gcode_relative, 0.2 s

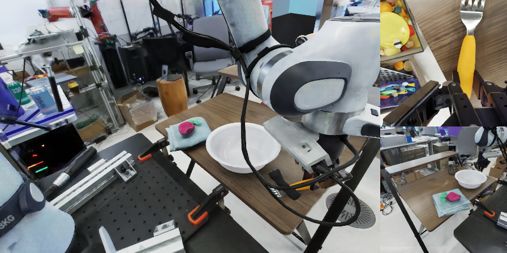R 548 -222 28, 2 0 -100, 39 92 1, 21. Camera 180 -333 420, 42 73 -53, 81 -57 -15

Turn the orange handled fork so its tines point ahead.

G91 G1 X0.9 Y0.1 Z3.8 A0.0 B0.0 C0.0 S0.2
